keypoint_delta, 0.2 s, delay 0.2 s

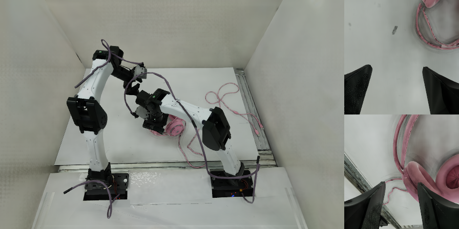R -49 743 359, -13 99 2, 24 1 97, 50. L -170 654 551, 68 73 8, -3 13 -99, 79. Camera 857, 0 86 51, 100 0 0

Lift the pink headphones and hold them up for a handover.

R489549499500501506500500497 L500498499499500507498499498
